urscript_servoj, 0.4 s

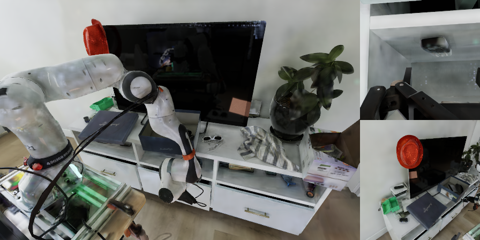R joints -31 83 -16 -99 137 107 -165, 444 -323 81, 86 8 -51, -7 100 3, 83. Camera -174 -631 906, 71 42 -56, 48 -88 -5
servoj([-0.5442, 1.4487, -0.2809, -1.7231, 2.3941, 1.8723, -2.8748])
rq_move(12)

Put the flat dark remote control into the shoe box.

servoj([-0.5459, 1.4698, -0.2804, -1.7008, 2.4000, 1.8712, -2.8753])
